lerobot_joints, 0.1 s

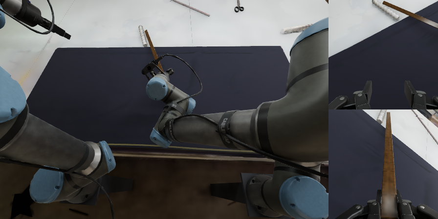R joints -23 -118 -111 -17 45 19, 543 51 119, 78 -1 -63, 38 -79 48, 24. L joints -57 -92 -95 -69 67 60, 599 501 328, 40 -24 -88, -51 -86 0, 58. Camera 13 -8 726, 47 7 -88, 5 -100 -5
{"right_j1.pos": -23.2, "right_j2.pos": -117.9, "right_j3.pos": -110.8, "right_j4.pos": -17.3, "right_j5.pos": 45.0, "right_j6.pos": 19.0, "right_grip.pos": 27, "left_j1.pos": -57.1, "left_j2.pos": -92.0, "left_j3.pos": -95.2, "left_j4.pos": -69.2, "left_j5.pos": 66.8, "left_j6.pos": 60.4, "left_grip.pos": 67}

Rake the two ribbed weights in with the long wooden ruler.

{"right_j1.pos": -24.2, "right_j2.pos": -115.3, "right_j3.pos": -110.9, "right_j4.pos": -16.8, "right_j5.pos": 41.7, "right_j6.pos": 21.3, "right_grip.pos": 0, "left_j1.pos": -57.1, "left_j2.pos": -92.0, "left_j3.pos": -95.2, "left_j4.pos": -69.2, "left_j5.pos": 66.8, "left_j6.pos": 60.4, "left_grip.pos": 67}
